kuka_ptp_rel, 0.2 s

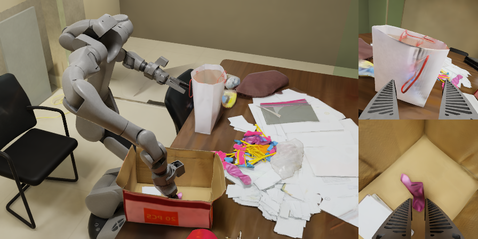R joints 48 -70 -153 -98 53 -26 34, 473 -365 28, 13 23 -96, 87 -49 0, 33. L joints 159 -18 -8 -166 -19 13 -16, 298 266 215, 93 2 -36, 14 -94 30, 119. Camera 902 -1456 1265, -29 77 -56, 94 35 0

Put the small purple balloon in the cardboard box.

R: PTP_REL {A1 2.60, A2 -0.86, A3 -0.71, A4 -1.28, A5 -0.66, A6 -1.47, A7 1.12}
R: GRIP(9.0)
